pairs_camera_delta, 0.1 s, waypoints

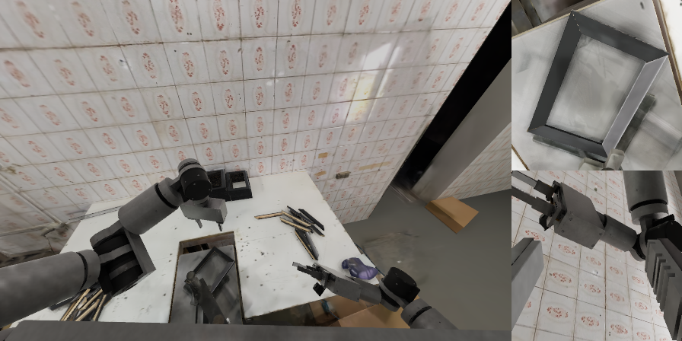R 134 299 538, -94 -34 0, 9 -25 -97, 38. L -175 218 673, 3 76 65, 98 9 -15, 77. Base. Camera 793, -2 -77 -64

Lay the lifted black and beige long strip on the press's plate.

done
